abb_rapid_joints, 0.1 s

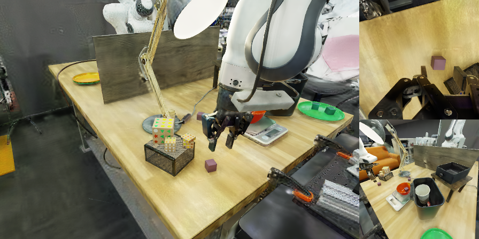R joints 20 6 15 -161 23 172 27, 325 217 86, 3 12 -99, 27 95 13, 48. Camera 35 587 423, 68 -54 -49, -61 -79 1
MoveAbsJ [20.3,6.3,14.9,-160.7,22.6,171.7,27.0], vmax, fine, tool0;
g_MoveTo 48.0;

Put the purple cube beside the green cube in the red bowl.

MoveAbsJ [20.6,11.5,15.2,-158.3,23.2,175.6,27.3], vmax, fine, tool0;
g_MoveTo 48.4;
